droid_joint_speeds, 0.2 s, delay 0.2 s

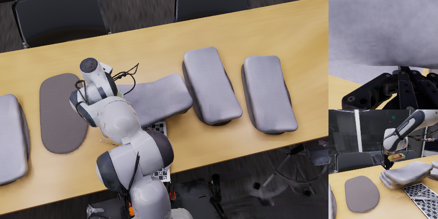R joints 11 20 10 -109 -9 136 9, 619 222 129, 13 1 -99, -27 96 -3, 0. Camera -5 -5 1299, 42 -5 -91, -7 -100 2

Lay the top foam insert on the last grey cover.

[0.44, 0.14, -0.13, 0.31, -0.96, -0.21, 0.75, 0.54]
